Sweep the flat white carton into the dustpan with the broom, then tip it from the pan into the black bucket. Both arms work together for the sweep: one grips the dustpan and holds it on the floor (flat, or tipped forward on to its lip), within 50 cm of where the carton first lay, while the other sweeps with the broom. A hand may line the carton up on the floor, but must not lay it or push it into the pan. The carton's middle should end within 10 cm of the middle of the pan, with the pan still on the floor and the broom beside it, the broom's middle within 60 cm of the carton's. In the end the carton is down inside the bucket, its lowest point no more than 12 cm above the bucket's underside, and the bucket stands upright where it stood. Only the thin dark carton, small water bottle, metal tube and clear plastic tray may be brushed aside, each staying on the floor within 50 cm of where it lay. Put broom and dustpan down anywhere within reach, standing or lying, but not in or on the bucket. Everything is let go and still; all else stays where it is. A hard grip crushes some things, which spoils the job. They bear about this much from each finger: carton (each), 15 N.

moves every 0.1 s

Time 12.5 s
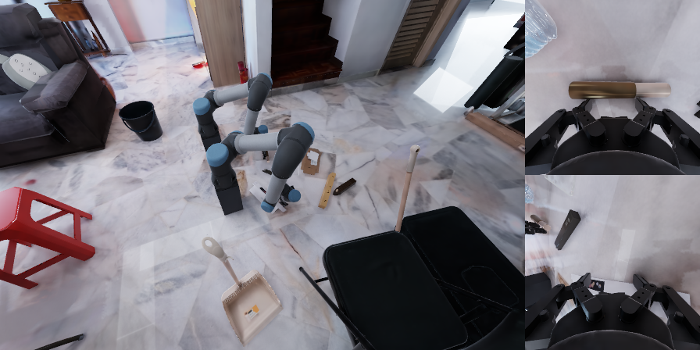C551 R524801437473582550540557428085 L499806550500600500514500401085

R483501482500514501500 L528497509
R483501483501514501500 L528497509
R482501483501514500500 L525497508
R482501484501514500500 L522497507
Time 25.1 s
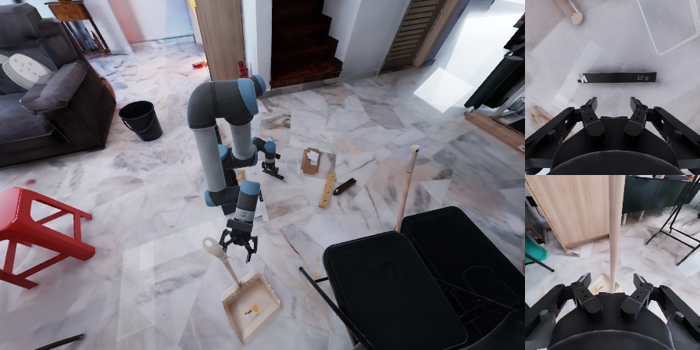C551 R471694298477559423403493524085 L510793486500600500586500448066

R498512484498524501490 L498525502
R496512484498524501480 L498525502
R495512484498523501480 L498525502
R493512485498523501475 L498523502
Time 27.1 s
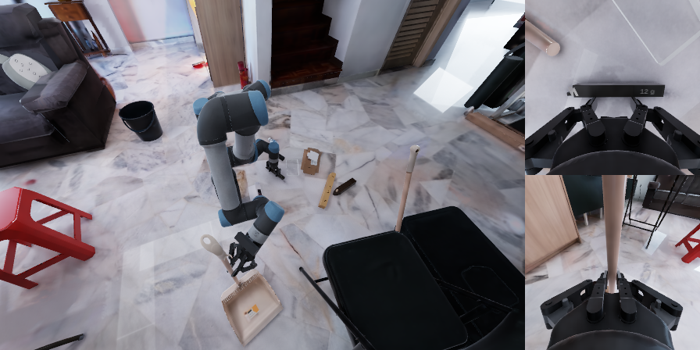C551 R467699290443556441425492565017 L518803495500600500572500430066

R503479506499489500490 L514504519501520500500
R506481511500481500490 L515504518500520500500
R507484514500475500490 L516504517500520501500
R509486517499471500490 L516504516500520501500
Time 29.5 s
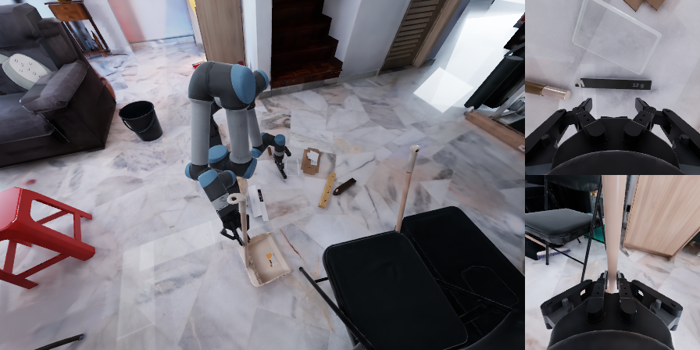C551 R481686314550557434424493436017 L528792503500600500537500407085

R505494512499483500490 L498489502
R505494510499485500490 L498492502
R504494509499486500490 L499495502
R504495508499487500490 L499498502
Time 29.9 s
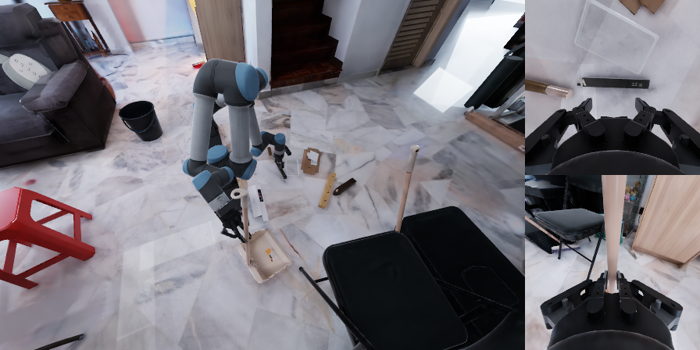C551 R482685317558557442433493426017 L528789503500600500537500407085

R503495507499488500490 L499500502
R503495507499489500490 L498500502
R502495506499490500490 L498501502
R502496505499492500490 L499500502
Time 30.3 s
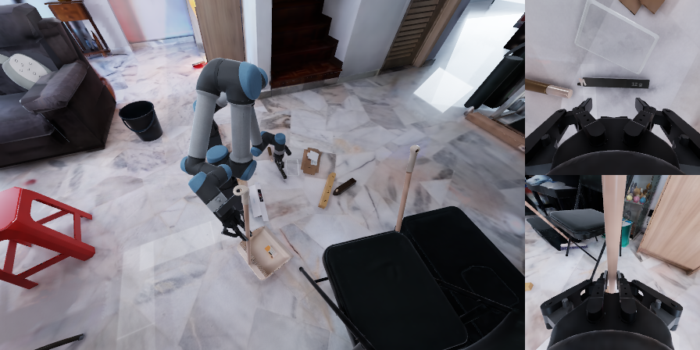C551 R483685319564556448440493420017 L528789503500600500537500407085

R501496504500493500490 L499500502
R501496504500494500490
R501496503500494500490
R501496503499494500490
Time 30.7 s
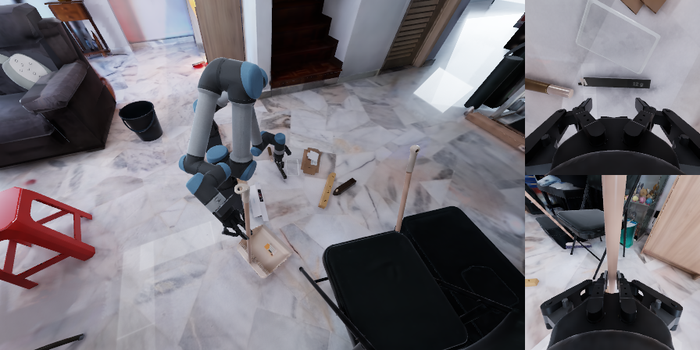C551 R484684320566557451445493417017 L528789503500600500538500407085

R501497503499494500490
R501497503499494500490
R501497503499494500490
R501497503499494500490
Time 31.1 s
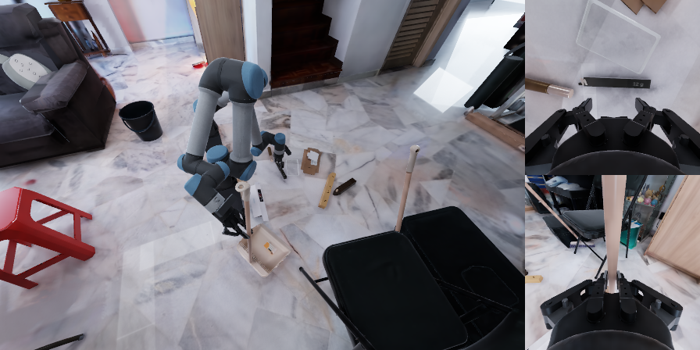C551 R484684321569556455450493414017 L528789503499600500538500407085

R501496503499494500490
R501496503499494500490
R501496503500495500490
R500497503500495500490
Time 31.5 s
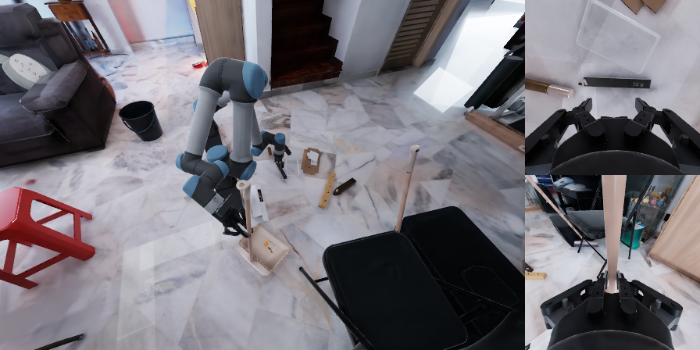C551 R485684322571556458454493412017 L528789503499600500538500407085

R500497502500497500490
R499497501
R499497500
R499498499
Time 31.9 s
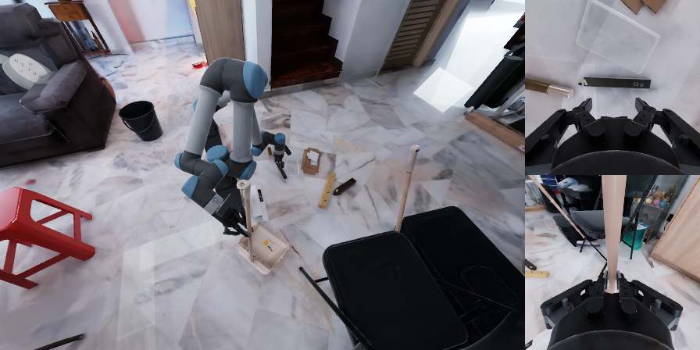C551 R485684322572556460456494410017 L528789503499600500538500407085

R499498499
R499498499
hold
hold
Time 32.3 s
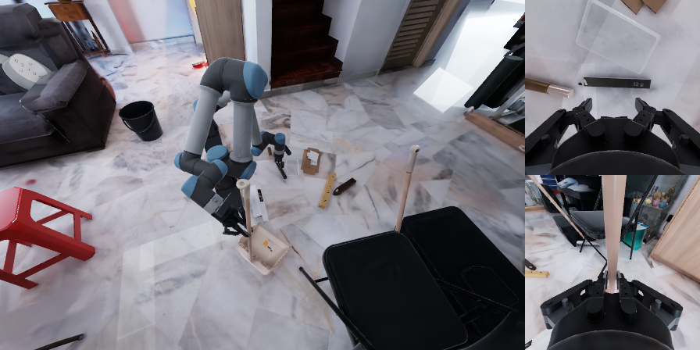C551 R485683322572556460456493410017 L528789503499600500538500407085

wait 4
L502495499500502498500
L506481496499506493500
L511460493497513486500
L515433489496522478500
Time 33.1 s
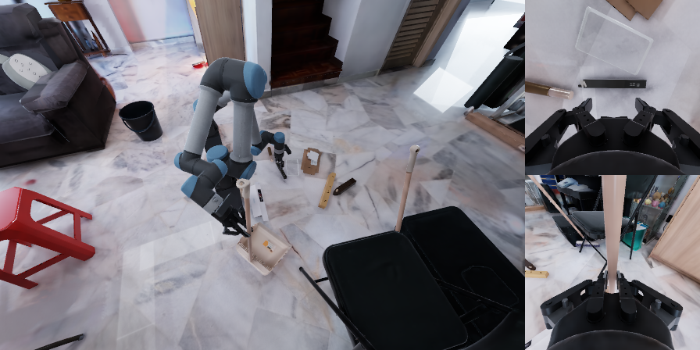C551 R484683322572556460456493411017 L529785502505600499533497406085

L518407488496529470500
L516383488497535463500
L511364490498538457500
L506390494499530466500
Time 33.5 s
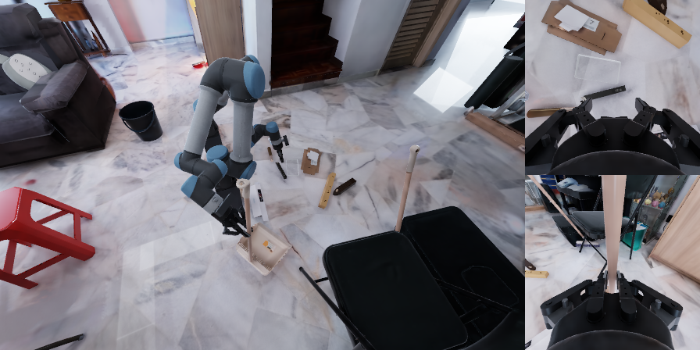C551 R484683322572556460456493411017 L534760499531595491505489401085

L499383498501529464500
L491381504503527463500
L485376508504526460500
L479378513505524461500
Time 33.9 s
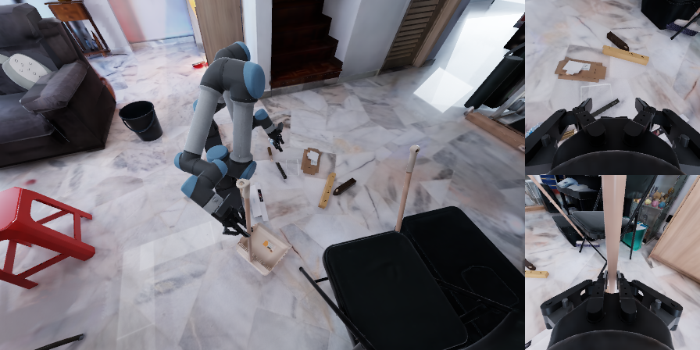C551 R484683322572556460456493411017 L533731499556581482479493403085

L477393515505520465500
L480418514505515473500
L485447510503509482500
L490470507502505489500
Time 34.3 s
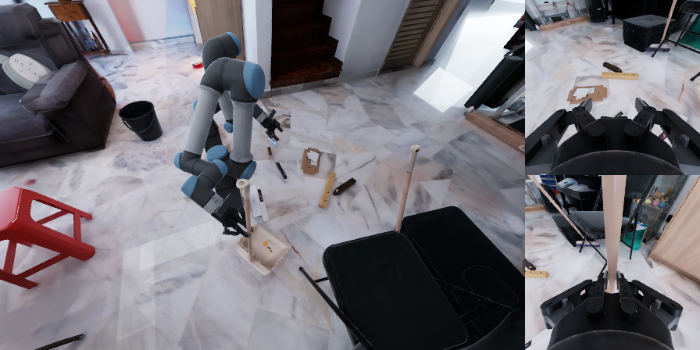C551 R484683322572556460456493411017 L528709502571566476465503406085

L494485504501503495500
L497494502
L498498501
hold
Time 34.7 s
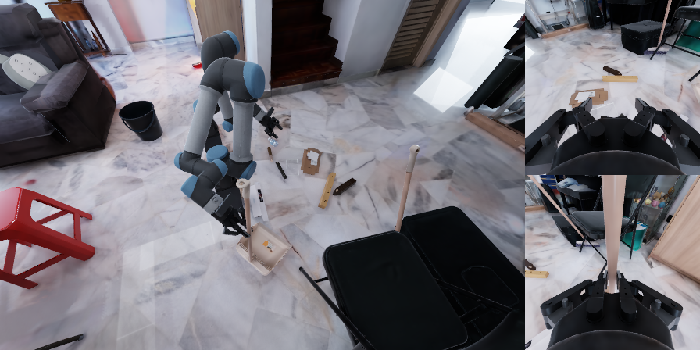C551 R484683322572556460456493411017 L528707503573564475463505407085

hold
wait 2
R503500501500499500490
R511500504500496500490
R524499510500492500490
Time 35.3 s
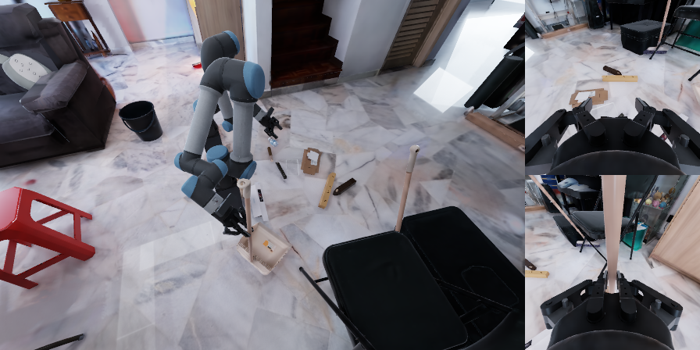C551 R485683322573556460456493410017 L527707503572564475463505407085

R539498517500486500490
R555496525500480501490
R571495536500474501490
R584494548500469501490
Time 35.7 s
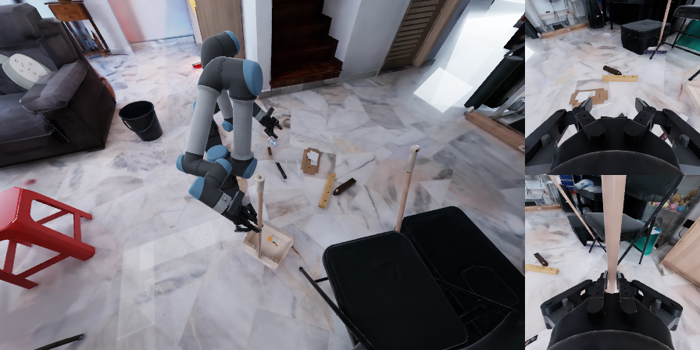C551 R495683327577557470468493406017 L527707503572564475463505407085

R595493562500463501490
R602492577500459501490
R580493564499467500490
R582492576499464500490
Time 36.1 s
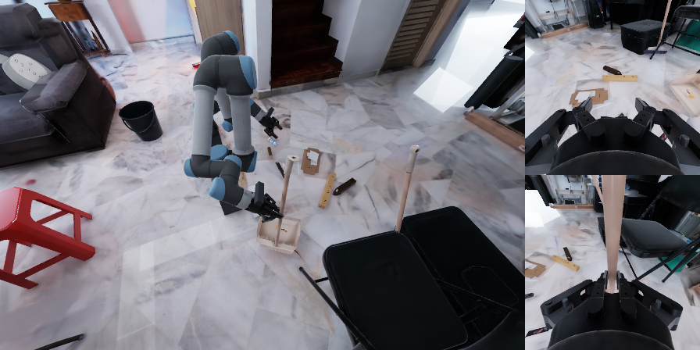C551 R520681344582557497501493400017 L527707503572564475463505407085

R583491591499461500490
R587489612500455500490
R569491593500464500490
R566490608500460500490
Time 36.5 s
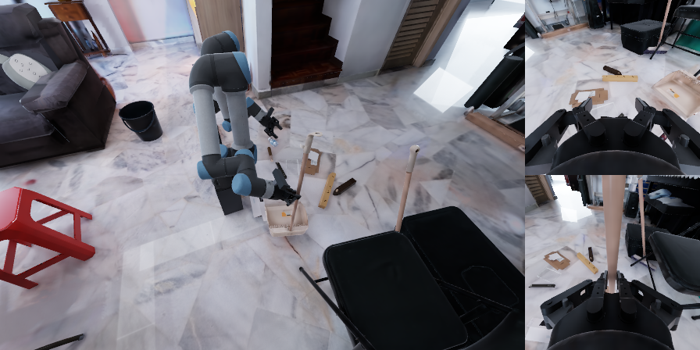C551 R539679367579557523533493406017 L527707503572564475463505407085

R561489623500457500490
R546491600500466500490
R543490618500461500490
R536489633500458500490
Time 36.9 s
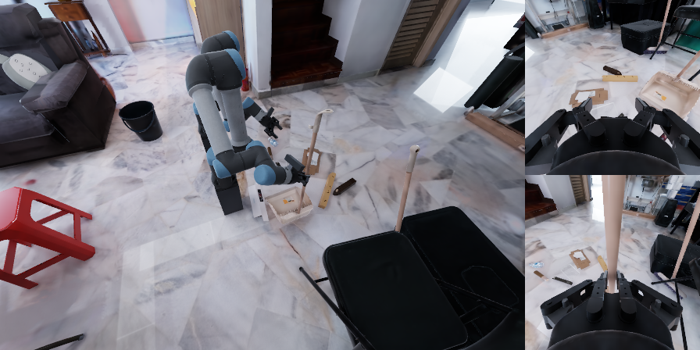C551 R551677394567557547561493421017 L527707503572564475463505407085

R526491608500466500490
R519489624500461499490
R509488635500459499490
R504490609500467499490
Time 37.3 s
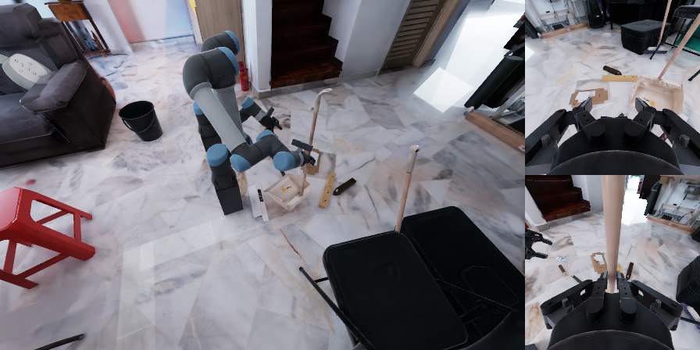C551 R557675424549557566583493444017 L527707503572564475463505407085

R496489621500463499490
R486488626501461499490
R486490600501469499490
R477489607501467499490
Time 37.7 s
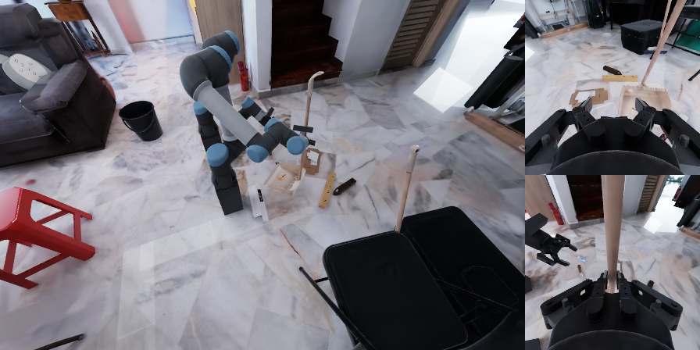C551 R555673452528556578595493471017 L527707503572564475463505407085

R469489608501466499490
R461488612501465499490
R455488610501465500490
R452488600501467500490
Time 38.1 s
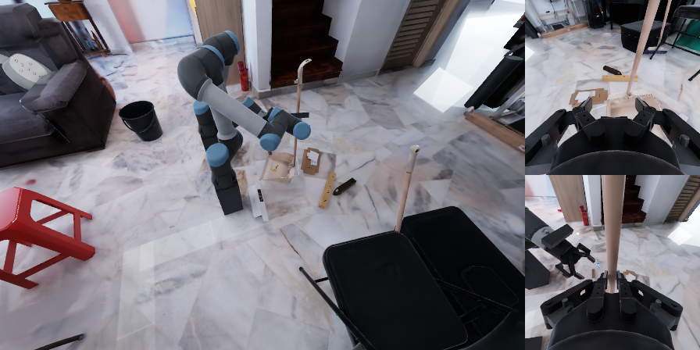C551 R546670478505555583600493498017 L527707503572564475463505407085

R454490585501471500490
R460491567501477500490
R470493548501483500490
R481495530501489500490
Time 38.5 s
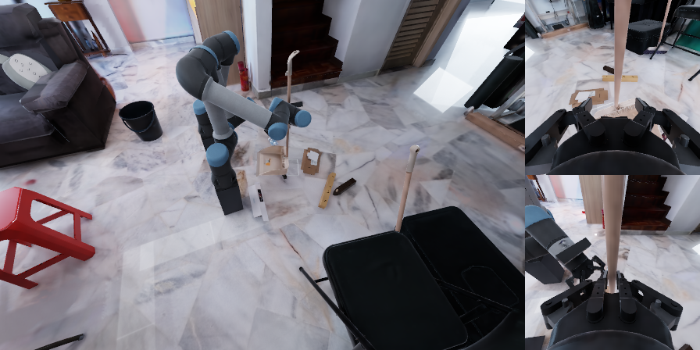C551 R536668495488555583598493519017 L527707503572564475463505407085

R489497517500494500490
R495498508500497499490
R498498504
R500499501
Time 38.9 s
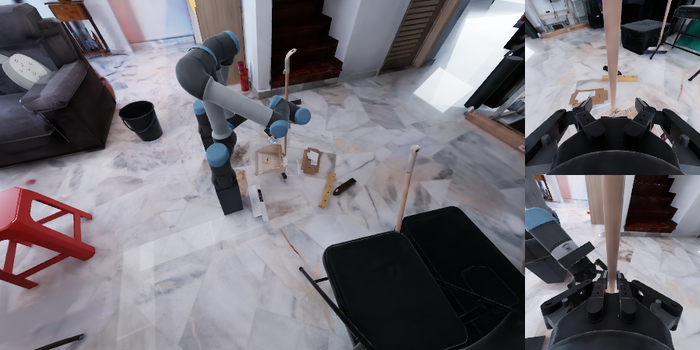C551 R534668498485555582597493523017 L527707503572564475463505407085

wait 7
L502502500
L504504499
L507507498
L510510497
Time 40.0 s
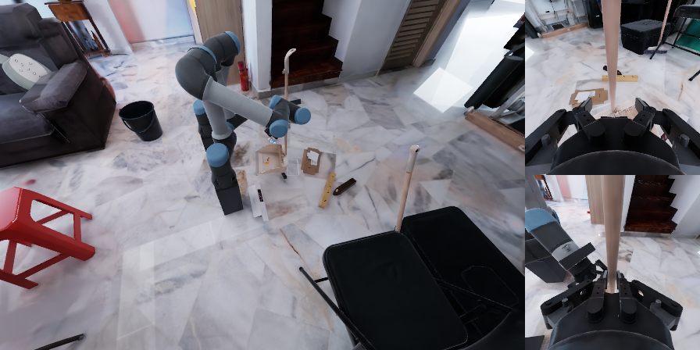C551 R534668498485555582597492523017 L528708502572564475463505407085

L513512496
L514513496
L515513496501499499490
L515513496501499499490
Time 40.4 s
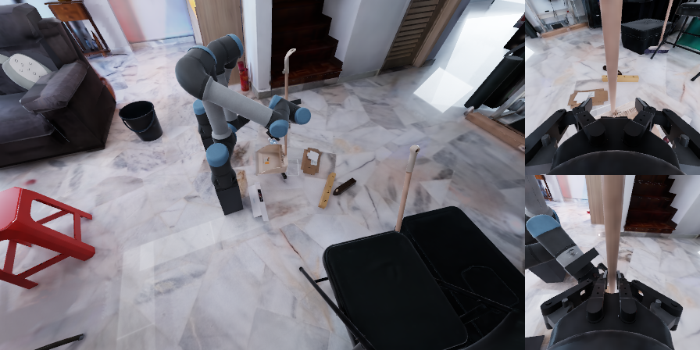C551 R534668498485555582597492523017 L531710502572564475463505407085

L515513496501499499480
L515514496500500500480
L515514496500500500475
L515514496500500500480
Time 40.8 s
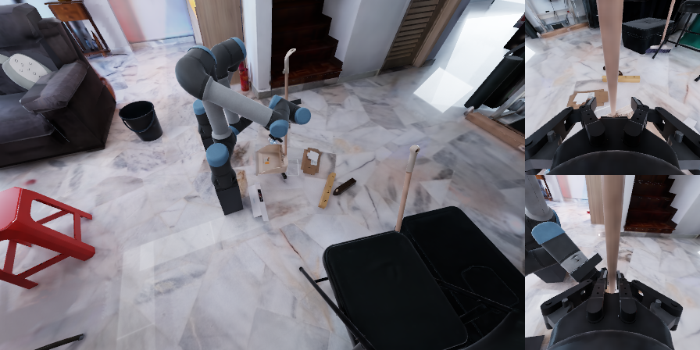C551 R534668498485555582597492523017 L535714500573564475464506407067

L514512496500500500475
L512510497500500500479
L509508497500500500475
L507506498500500500479
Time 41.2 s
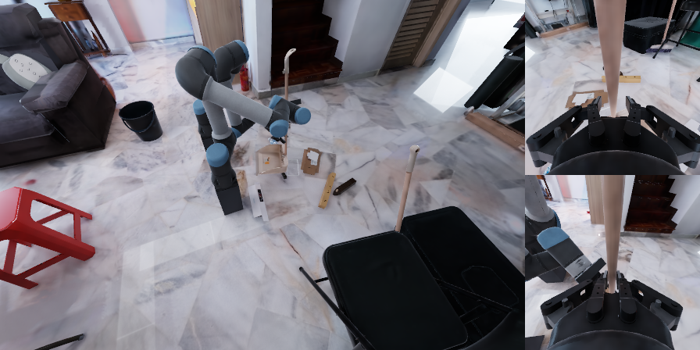C551 R534668498485555582597492523017 L537716499573564475464506407046

L505504499500500500474
L504503499500500500478
L503501500500500500462
L502500500500500500467
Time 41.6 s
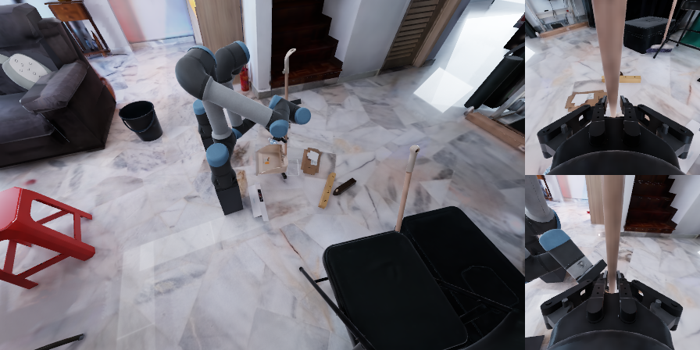C551 R534668498485555582597492523017 L538717499573564475463506407025

L501499501500500500473
L501498501500500500478
R500499500500500501518 L500498501500500500484
R500499499500500501518 L500498500500500500484
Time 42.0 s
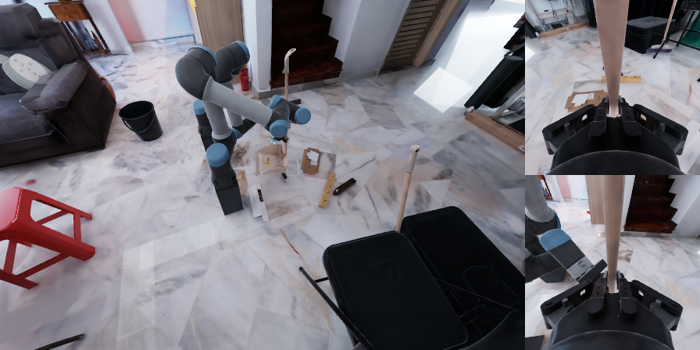C551 R534668498485555582597492523017 L539717499573564475463506407017

R500498499500500501532 L500498500500500500484
R501498498500500500532
R501497496500500500530
R501496493500500500516
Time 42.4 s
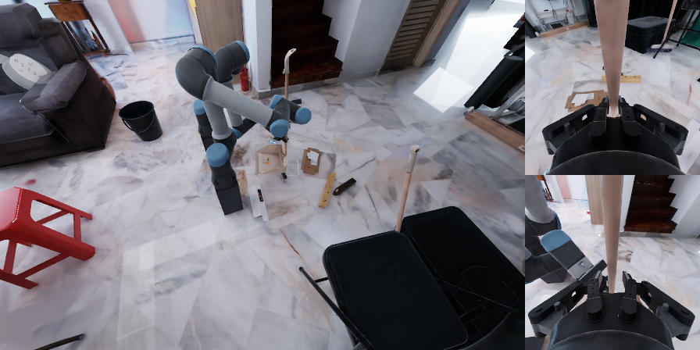C551 R534667498485555582597493523045 L538717499573564475463506407016

R501494490501506500508
R501492486501513500500
R500490484501519500500 L500495500
R498490483502524500500 L500491500
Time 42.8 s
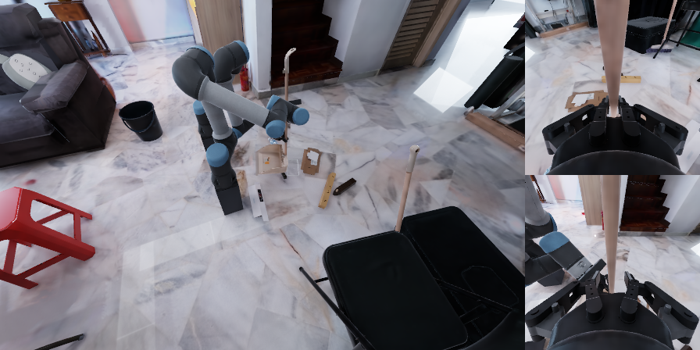C551 R535665495492554584599493514050 L539716499573564475463506407016

R496490483502525501513 L500488500
R495491484502524501513 L500487501
R495493487502521501513 L500488501
R493492487502521501524 L500488501
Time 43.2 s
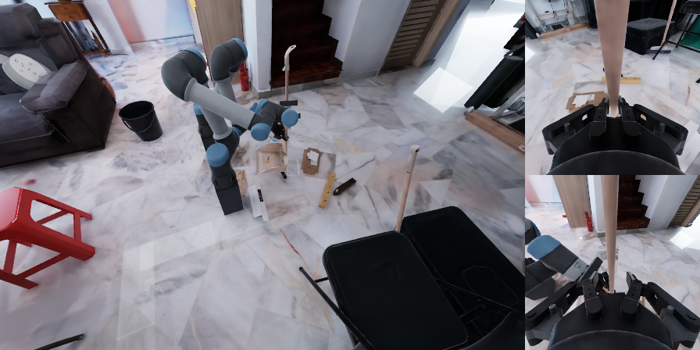C551 R534663491508553584600493494060 L539713499573564475463506407016

R492492487502523501516 L500487501
R490489488502525501522 L500486501
R489487489502526500522 L500485501
R488485493502527500516 L499484501
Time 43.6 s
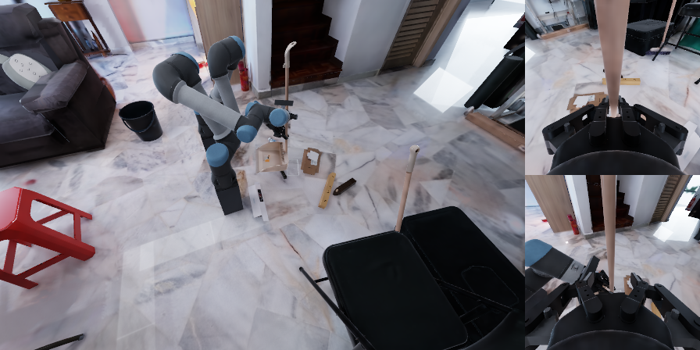C551 R532660488525552582597494475077 L539710499573564475463506407016

R488483495502527500511 L499484501
R490487498502521500505 L499488501
R493492499501514500500 L500492500
R495496500501508500500 L500496500
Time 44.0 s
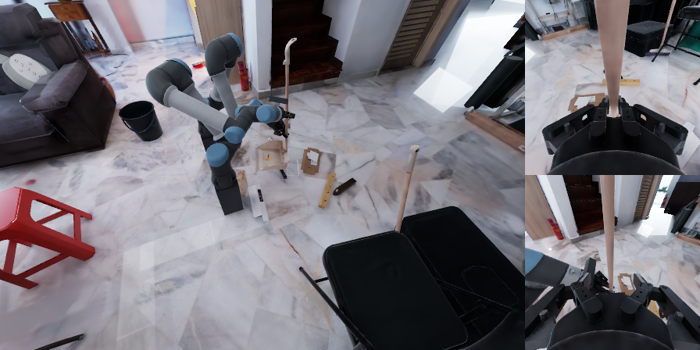C551 R530656487539551577590495457085 L539707499573564475463506407016

R497499500500504500500
R498501500
R499502500
R499502500
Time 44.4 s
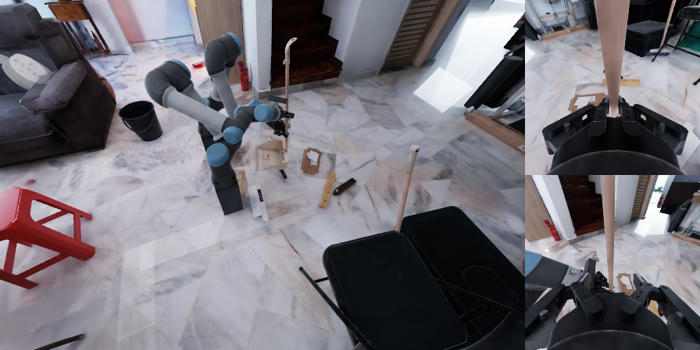C551 R530656487541551576589495455085 L539706499573564475463506407016

R499502500
hold
hold
hold
hold
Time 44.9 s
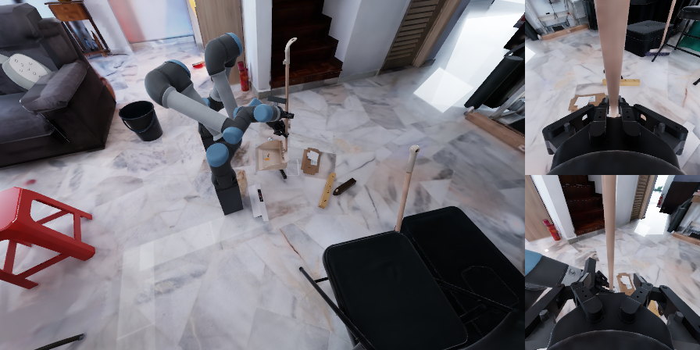C551 R529656487541551576589494455085 L539706499573564475463506407016

hold
R503500498500501501500
R510499493498502502500
R521500484496505505500
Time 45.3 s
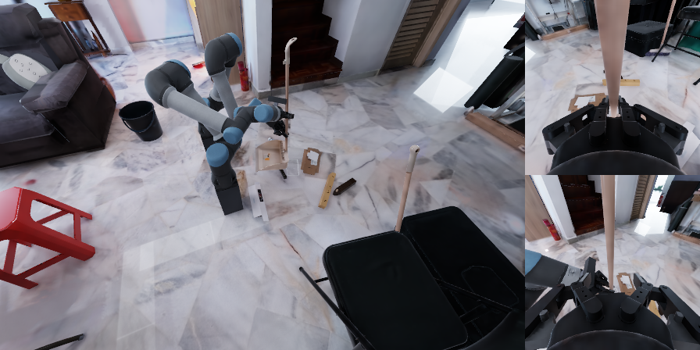C551 R530657487541551575589495455085 L539706499573564475463506407016

R536500473493508507500
R552501461490513509500
R569502447487517511500
R585504433485522513500
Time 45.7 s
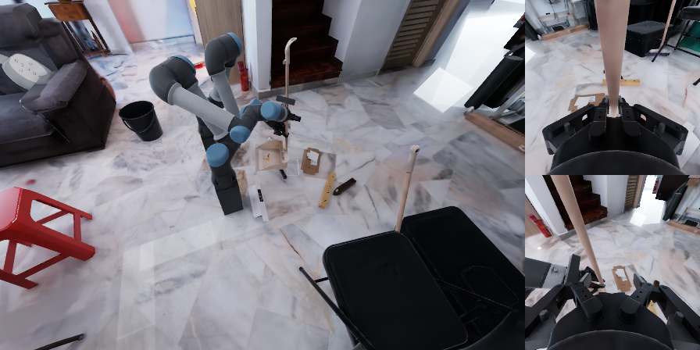C551 R538657480543558569586497449085 L539706499573564475463506407016

R602508419483527513500
R583507434487523510500
R594510424486527510500
R605515413485531509500
